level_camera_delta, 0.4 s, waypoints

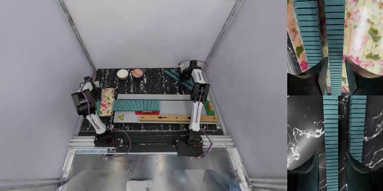R 361 930 789, -34 81 48, 72 -11 69, 47. L -425 927 572, -3 96 29, 100 1 8, 34. Camera 979, -2 84 54, 100 2 0

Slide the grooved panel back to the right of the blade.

R500500500500500500501 L515466489501501499493
